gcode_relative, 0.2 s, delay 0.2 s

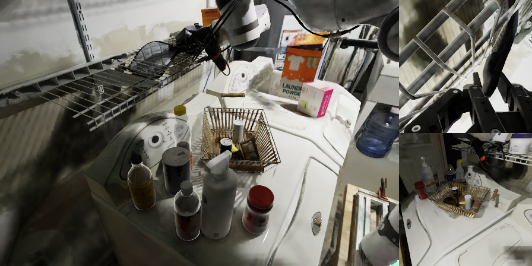R 838 -109 338, 88 30 -37, 6 71 70, 23. Camera 296 587 593, 42 -69 -59, -85 -53 0

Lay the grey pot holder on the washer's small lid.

G91 G1 X0.3 Y0.1 Z0.0 A0.0 B0.0 C0.0 S0.3
